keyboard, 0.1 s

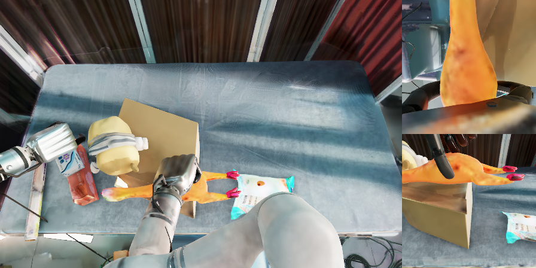R -64 581 166, 3 100 -8, -2 8 100, 64, tips 1 86 127, -8 139 145, -16 79 91, -33 80 78, -49 79 65. L -431 646 321, -36 85 39, 81 8 58, 90, tips -9 74 141, -2 150 151, 11 78 90, 26 80 78, 42 87 67. Camera 856, -2 88 47, 100 2 0

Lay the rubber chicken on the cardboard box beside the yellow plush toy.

R> a14 w1 i1 x44 L> x2
